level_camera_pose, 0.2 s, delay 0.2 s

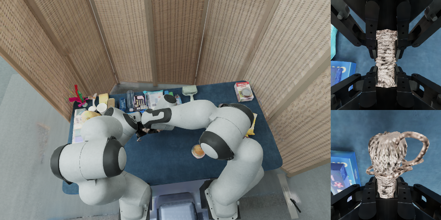R -129 1127 509, -41 91 -11, 26 0 -97, 28. L -165 1130 499, 41 90 11, 27 -1 -96, 25. Camera 1253, -2 87 50, 100 3 0
R468782377459591489526500403028 L459782375541590511527499404025

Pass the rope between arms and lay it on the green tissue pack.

R467781377459591489526500404078 L458782375541590511528499404000
